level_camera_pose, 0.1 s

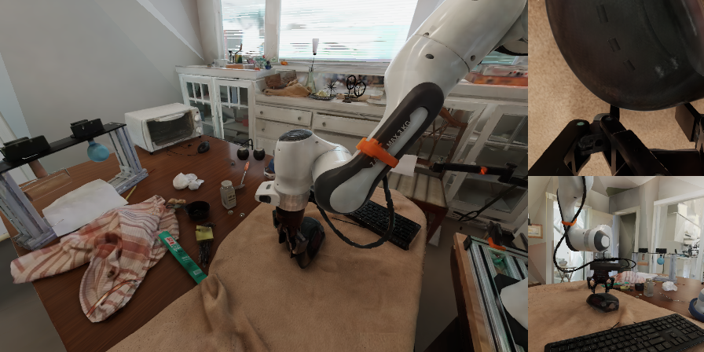R 66 507 420, -1 100 -2, 47 -1 -88, 56. Camera 544, 0 53 85, 100 0 0
R516627355499600498547499412056

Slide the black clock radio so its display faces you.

R520627359500600500550500413056
